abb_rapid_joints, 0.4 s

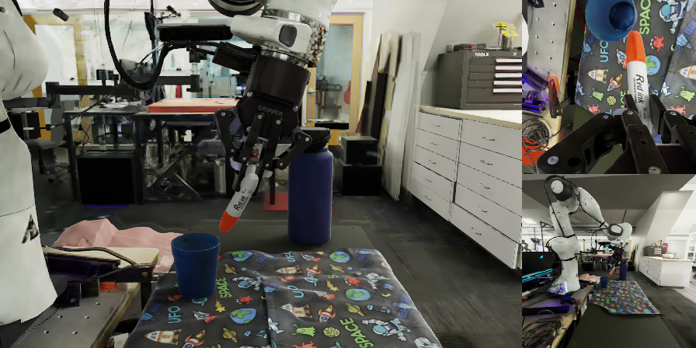R joints 1 -16 4 -149 -3 117 84, 338 19 194, -29 -9 -95, 93 20 -30, 20. Camera 363 -539 325, -1 98 -21, 100 1 0
MoveAbsJ [1.1,-15.6,4.5,-148.7,-2.9,116.7,84.4], vmax, fine, tool0;
g_MoveTo 19.6;

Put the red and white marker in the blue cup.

MoveAbsJ [2.1,-27.3,15.1,-155.7,-5.7,114.9,111.8], vmax, fine, tool0;
g_MoveTo 0.2;
